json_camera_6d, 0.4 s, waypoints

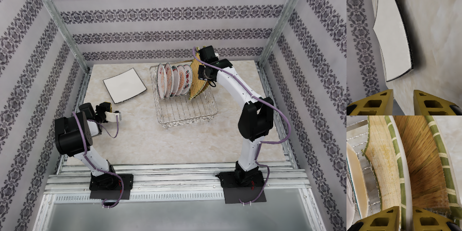R 171 -206 966, 7 -14 99, 99 15 -5, 8. L -352 -49 1056, 20 -52 83, -8 84 54, 17. Camera 939, -2 -51 -86
{"right": {"position": [0.171, -0.206, 0.966], "rotation": [0.143, -0.978, -0.149, 0.987, 0.152, -0.048], "gripper": 0.008}, "left": {"position": [-0.352, -0.049, 1.056], "rotation": [0.977, 0.173, -0.125, -0.080, 0.839, 0.538], "gripper": 0.017}}

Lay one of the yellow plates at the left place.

{"right": {"position": [0.167, -0.212, 0.953], "rotation": [0.105, -0.979, -0.173, 0.987, 0.123, -0.099], "gripper": 0.000}, "left": {"position": [-0.350, -0.055, 1.021], "rotation": [0.977, 0.172, -0.128, -0.073, 0.826, 0.559], "gripper": 0.017}}
